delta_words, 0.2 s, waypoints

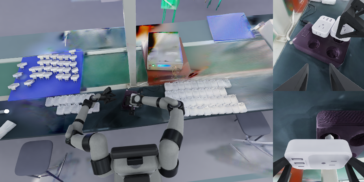R -41 1175 637, 6 93 37, -99 0 16, 82. L -200 1139 667, 82 51 26, 30 0 -95, 34. Camera 1255, -2 84 54, 100 2 0

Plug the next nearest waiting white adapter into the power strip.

R down 6 tipaway 0 close 41 L right 0 open 1
